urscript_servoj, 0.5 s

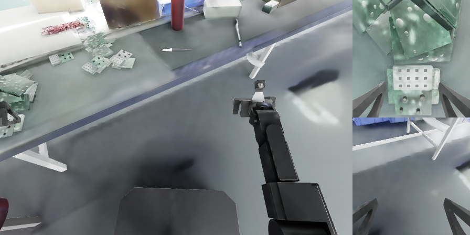R joints -6 8 1 -85 0 -1 35, 607 -269 -82, 83 -10 -55, -2 -99 15, 99. L joints 28 -90 -62 103 100 27 -35, 414 536 24, 29 10 -95, 28 -96 -2, 79. Torso joints 120. Base. Camera 216 26 437, 50 0 -87, 3 -100 2
servoj([-0.1003, 0.1469, 0.0152, -1.4890, 0.0028, -0.0177, 0.6043]) # right
rq_move(2) # right
servoj([0.4816, -1.5765, -1.0792, 1.7968, 1.7374, 0.4660, -0.6050]) # left
rq_move(54) # left
set_torso([0.120])
set_base([0.000, 0.000, 0.0000])

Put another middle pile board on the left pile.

rq_move(3) # right
servoj([0.5415, -1.6007, -0.9899, 1.8624, 1.6280, 0.5000, -0.8490]) # left
rq_move(50) # left
set_base([0.000, 0.000, -0.0013])
